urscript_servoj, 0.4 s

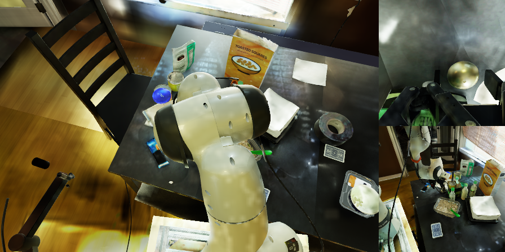R joints 29 37 -9 -132 -13 176 52, 503 173 14, 16 -6 -99, 28 96 -1, 60. Camera 8 126 1035, 46 6 -89, 12 -99 0
servoj([0.4990, 0.6455, -0.1582, -2.3102, -0.2300, 3.0747, 0.9072])
rq_move(79)

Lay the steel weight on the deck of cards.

servoj([0.4995, 0.6439, -0.1578, -2.3184, -0.2279, 3.0832, 0.9089])
rq_move(81)
